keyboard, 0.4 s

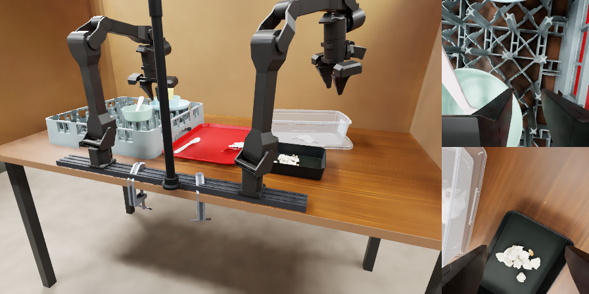R 340 139 838, 20 97 14, 13 12 -98, 63. L -261 225 1097, 1 97 22, 97 5 -23, 24. Camera 404, 0 37 93, 100 0 0

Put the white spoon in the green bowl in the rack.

L> d79 r4 s32 k5 e7 j9
